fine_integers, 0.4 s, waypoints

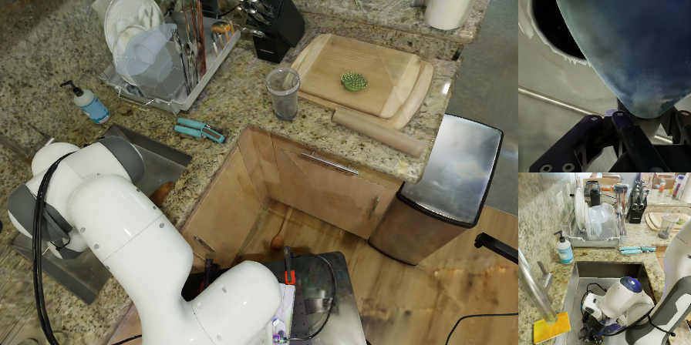R 435 569 37, 16 47 -87, -98 15 -10, 35. Camera -30 -154 983, 49 7 -87, -12 -98 -15
43520,56909,3749,-17653,20009,3602,3466

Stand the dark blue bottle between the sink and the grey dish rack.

43646,56866,3641,-17620,20019,3656,36
